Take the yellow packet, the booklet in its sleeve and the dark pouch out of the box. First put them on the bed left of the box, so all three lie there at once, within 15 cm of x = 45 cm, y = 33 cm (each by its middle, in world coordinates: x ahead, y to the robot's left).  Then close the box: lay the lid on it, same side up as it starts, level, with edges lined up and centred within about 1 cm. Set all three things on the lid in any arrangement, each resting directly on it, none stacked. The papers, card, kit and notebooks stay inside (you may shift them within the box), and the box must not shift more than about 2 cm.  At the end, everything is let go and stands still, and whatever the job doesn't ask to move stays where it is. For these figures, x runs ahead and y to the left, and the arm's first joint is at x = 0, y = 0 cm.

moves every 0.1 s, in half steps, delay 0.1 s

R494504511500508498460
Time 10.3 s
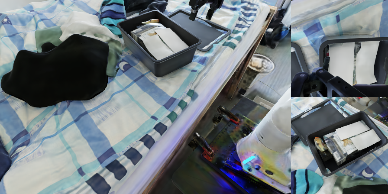C549 R546590413475596485420471448089e614513315

R485506521498516498460
R466514554497538493460
R448520583498556489471
R428528612497574485481
R416534630495584483490
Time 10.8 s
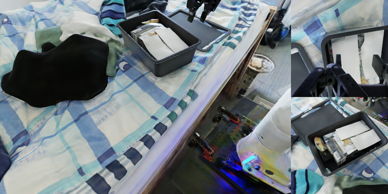C549 R541592420476597490409474467047e609512320

R412538641493590482500
R412540647491592482500
R414538652492594480500
R415536654494594480500
R415536654496594479500
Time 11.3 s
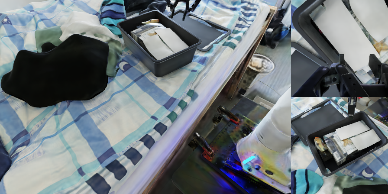C549 R526600443483598497404484524046e591515339

R415536654496594479500
R416534648494592478500
R418532642492590478500
R427528626494580480500
R438524614496570481500
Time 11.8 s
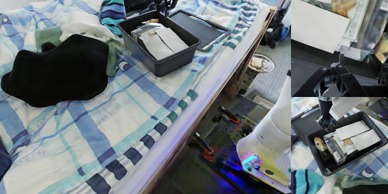C549 R512606466492600501431494572046e574526359

R453516588497552483500
R466508566497538487500
R479498543498524491500
R487492524499514494500
R494490511498508498500
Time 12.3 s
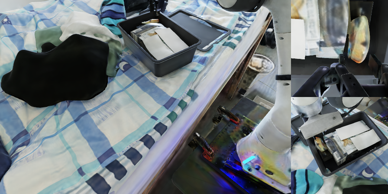C549 R506610478499600501449499586046e564540372

R497488504
R502490500
R502492498
R500496500
hold
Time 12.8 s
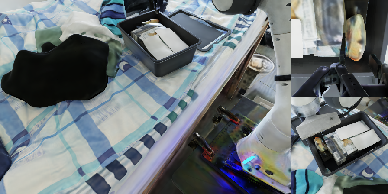C549 R506609478500600501450500587046e563542373

hold
hold
hold
hold
hold
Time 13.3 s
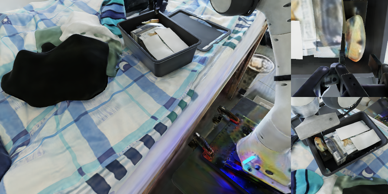C549 R505609478500600500451500587046e562543374

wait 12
R500512498
R500524498
R500546498
R500566502
R499570506
R496568507
R496556507
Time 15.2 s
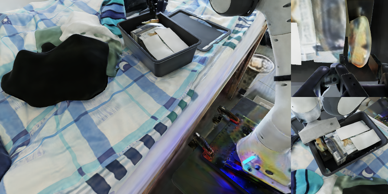C549 R506617477501600498451502587046e562543374

R496546509
R496532509
R494520509
R494514509
R494514509
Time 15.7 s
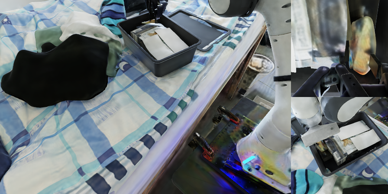C549 R506621477501600498452502587046e562544374

R494514509504498501460
R494514509504498501460
R497516505504498501460
R499518504502498500468
R500518502500498500477
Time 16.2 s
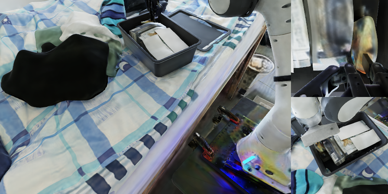C549 R505621478500600500451500587022e562544374

R500518502500498500478
R500518502500498500478
R500518502500498500478
R500518502
R500518502
R500518502
R500518502
R500518500
R500518500
R500518500
R502518500
R502518500
R500518500
R502518500
R502516500
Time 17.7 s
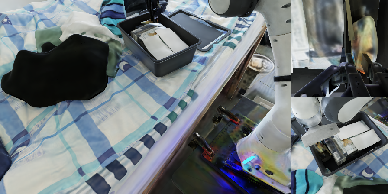C549 R505621478500600500451500587022e562544374

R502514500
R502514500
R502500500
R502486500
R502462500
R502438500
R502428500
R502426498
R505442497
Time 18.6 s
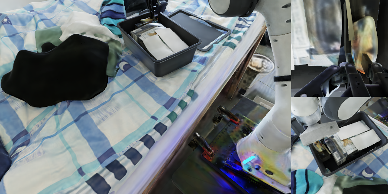C549 R505616479500600501451499587022e562543374

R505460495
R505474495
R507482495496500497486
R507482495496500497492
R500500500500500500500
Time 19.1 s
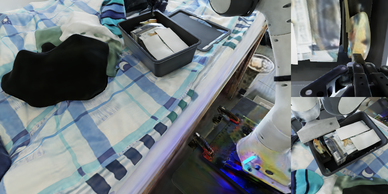C549 R505613478500600501451499587001e562543373

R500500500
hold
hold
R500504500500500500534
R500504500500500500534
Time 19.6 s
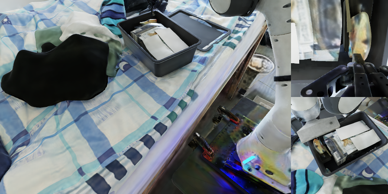C549 R505613478500600500451500587004e562543373

R500504500500500500531
R500502500500500500521
R500502502500500500512
hold
hold
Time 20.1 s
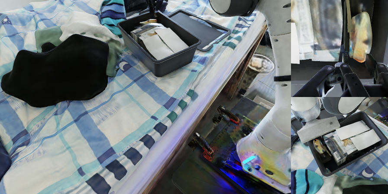C549 R505613478500600500451500587035e562543373

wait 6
R492510498
R485520495
R479534492500498500500
R476544489
R482546490
R488542491
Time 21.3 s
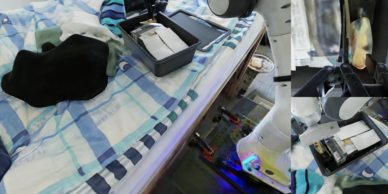C549 R503618478500600500450500587035e561544374

R493538493
R497538493
R497536493
R497532493
R495520493
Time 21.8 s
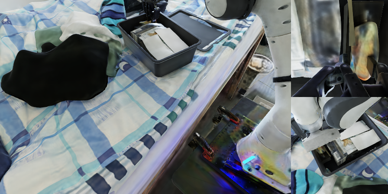C549 R502625478500600500450500587035e560545374

R495510493
R495508493
R495508493
R495508493
R495508493
R496508491
R498508491
R498508491
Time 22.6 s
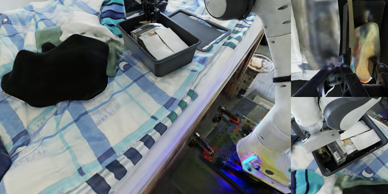C549 R502626478500600501450499587035e560545374

R498508491
R498508491
R501502486
R504496482
R504496482498500500466
R504496482498500500466
R503496484498500500469
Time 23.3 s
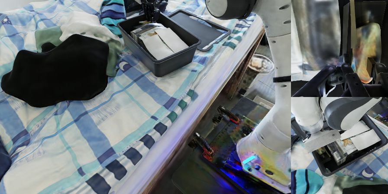C549 R502626477500600501450499586022e560545373

R504494489498500500478
R504494489498500500478
R504494489498500500478
R504494489
R504494491
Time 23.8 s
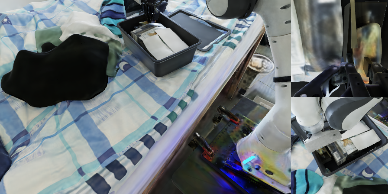C549 R502626476500600501450499586022e560544373

R505494495
R504494499
R504494501
R502494502
R501494504
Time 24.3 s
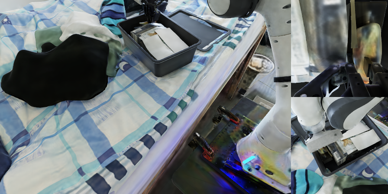C549 R502626475500600500450500586022e560543372

R501496504
R501496504
R500496502
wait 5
R498484502
R498468502
R496424501
